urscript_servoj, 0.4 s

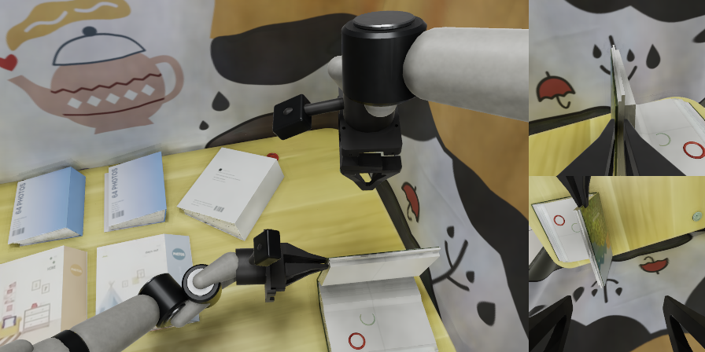R joints -126 39 -100 -100 46 57 -66, 381 -145 339, 4 -15 -99, 96 -27 8, 73. L joints -38 36 -73 -88 35 -36 -42, 348 -95 135, -16 -99 -3, -97 16 -19, 7. Camera 31 66 791, 61 -13 -78, -21 -98 0
servoj([-2.1967, 0.6828, -1.7440, -1.7391, 0.8028, 1.0018, -1.1532]) # right
rq_move(48) # right
servoj([-0.6712, 0.6196, -1.2749, -1.5443, 0.6058, -0.6363, -0.7364]) # left
rq_move(235) # left

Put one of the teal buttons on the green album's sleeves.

servoj([-2.1865, 0.6885, -1.7144, -1.6707, 0.8248, 1.0232, -1.1715]) # right
rq_move(34) # right
servoj([-0.6662, 0.6338, -1.2875, -1.5650, 0.5025, -0.6879, -0.6604]) # left
rq_move(249) # left
